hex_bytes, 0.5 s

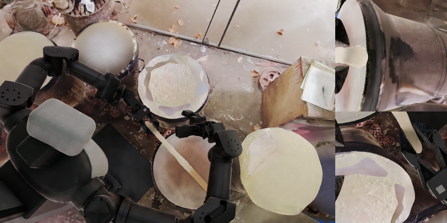R 76 1077 234, -40 84 37, -4 -41 91, 42. L -64 1172 191, 51 63 -58, 74 2 67, 27. Camera 1262, 0 97 25, 100 0 0

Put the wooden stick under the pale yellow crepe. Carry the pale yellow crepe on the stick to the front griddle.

7BF76078F8727F983D8A978E86393E7D07F7810FFF
